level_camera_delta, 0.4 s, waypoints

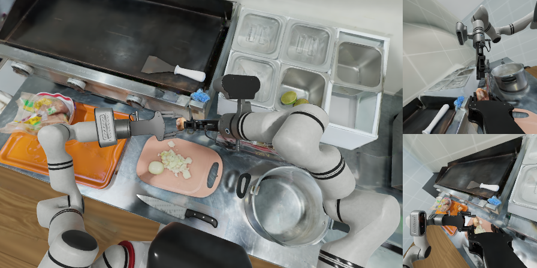R -12 571 251, -52 77 37, 85 44 28, 57. L -72 612 267, 97 19 18, 8 45 -89, 40. Camera 901, 0 93 36, 100 0 0

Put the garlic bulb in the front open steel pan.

R496500499500499501501 L510501501500501499494
